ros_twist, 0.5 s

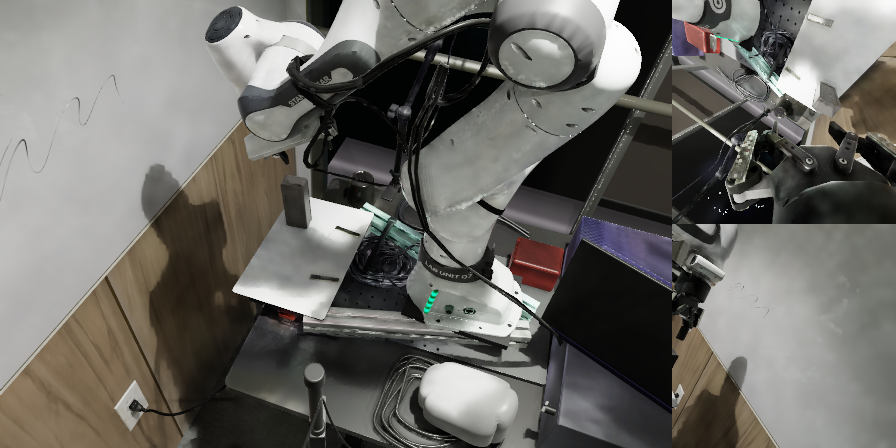R 319 -80 243, -22 -34 -92, 84 42 -35, 88. Camera -34 672 947, 25 -63 -74, -93 -37 0

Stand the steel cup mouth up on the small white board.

twist: {linear: {x: -0.009, y: -0.118, z: -0.034}, angular: {x: 0.57, y: 0.42, z: 0.18}}
gripper: {position: 0.088}
